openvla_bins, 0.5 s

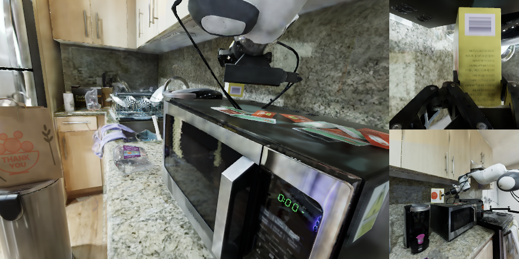R 128 -182 566, 1 9 100, -100 -8 2, 45. Camera 366, 7 -96 -28

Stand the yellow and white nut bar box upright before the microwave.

123 129 107 122 149 135 15
